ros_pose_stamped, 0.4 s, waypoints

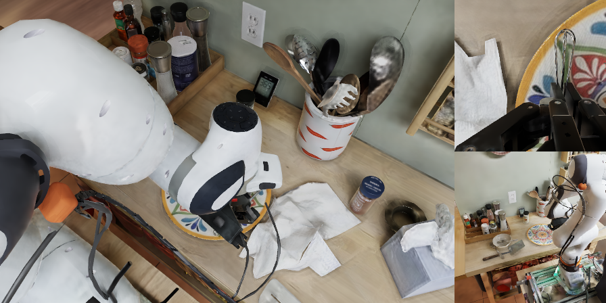R 312 -68 49, -1 -1 -100, 11 99 -1, 8. Camera 15 -271 821, 46 34 -82, 60 -80 1
pose: {position: {x: 0.3124, y: -0.0678, z: 0.0489}, orientation: {x: -0.055, y: -0.998, z: 0.006, w: 0.005}}
gripper: {position: 0.0080}

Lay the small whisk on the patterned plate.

pose: {position: {x: 0.3227, y: -0.0609, z: 0.0370}, orientation: {x: -0.064, y: -0.998, z: -0.001, w: 0.000}}
gripper: {position: 0.0000}
